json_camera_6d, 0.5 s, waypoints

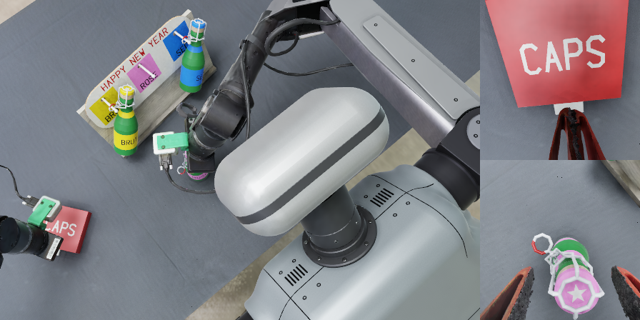R -98 -11 933, -35 26 90, -9 -97 24, 56. L -418 181 982, 0 24 97, 94 34 -8, 0. Camera 1064, 0 -24 -97
{"right": {"position": [-0.098, -0.011, 0.933], "rotation": [-0.932, 0.001, -0.361, -0.094, -0.966, 0.242], "gripper": 0.056}, "left": {"position": [-0.418, 0.181, 0.982], "rotation": [0.353, -0.909, 0.222, 0.935, 0.343, -0.084], "gripper": 0.000}}

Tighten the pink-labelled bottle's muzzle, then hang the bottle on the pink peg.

{"right": {"position": [-0.092, -0.017, 0.915], "rotation": [-0.931, 0.002, -0.364, -0.095, -0.966, 0.239], "gripper": 0.056}, "left": {"position": [-0.387, 0.166, 0.980], "rotation": [0.186, -0.981, 0.060, 0.982, 0.183, -0.050], "gripper": 0.022}}
